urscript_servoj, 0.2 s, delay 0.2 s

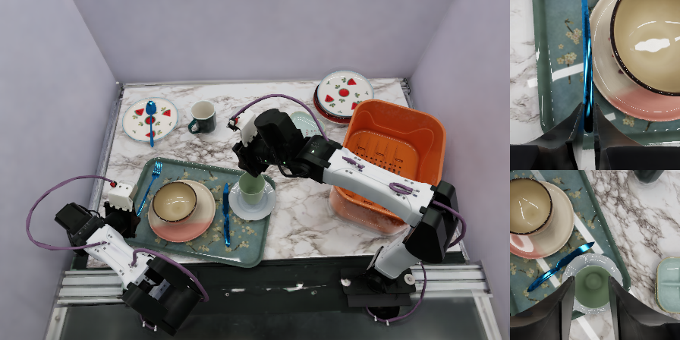R joints 53 90 82 -27 -2 -4, 267 60 244, 46 67 -58, 84 -55 3, 35. L joints 54 49 27 -45 48 59, 173 378 82, 74 -21 -63, -26 -97 2, 8. Camera -167 35 948, 49 0 -87, -1 -100 -1
servoj([0.9229, 1.5697, 1.4395, -0.4744, -0.0276, -0.0626]) # right
rq_move(154) # right
servoj([0.9395, 0.8567, 0.4726, -0.7866, 0.8326, 1.0265]) # left
rq_move(231) # left

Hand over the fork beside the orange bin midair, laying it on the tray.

servoj([0.9263, 1.5779, 1.3979, -0.5258, -0.0039, -0.0098]) # right
rq_move(155) # right
servoj([0.9705, 0.8770, 0.4119, -0.6620, 0.7799, 0.9662]) # left
rq_move(255) # left
